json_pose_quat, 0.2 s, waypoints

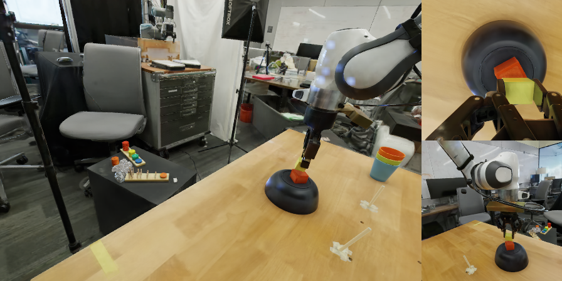R 603 -142 136, -3 2 -100, -42 91 3, 34. Camera 430 436 440, 63 -63 -45, -67 -74 9
{"arm": {"position": [0.603, -0.142, 0.136], "rotation": [0.011, 0.214, -0.977, -0.011], "gripper": 0.034}}

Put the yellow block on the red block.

{"arm": {"position": [0.612, -0.143, 0.128], "rotation": [0.000, 0.214, -0.977, -0.002], "gripper": 0.000}}
